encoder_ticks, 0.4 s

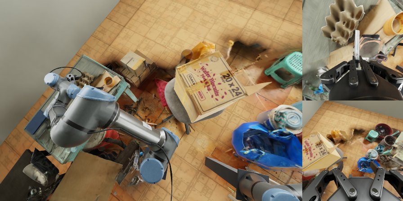R joints -73 -55 -113 -76 81 15, 379 -349 527, 47 -3 -88, -2 -100 2, 87. L joints -17 -134 -83 -53 90 58, 340 916 93, 1 0 -100, 24 -97 0, 18. Camera 173 242 1047, 22 15 -96, 21 -97 -11
1217,1425,768,1185,2967,2217,87,1852,527,1105,1443,3070,2707,18

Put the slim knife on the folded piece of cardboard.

1217,1425,768,1185,2967,2217,87,1750,468,1198,1406,3070,2974,0
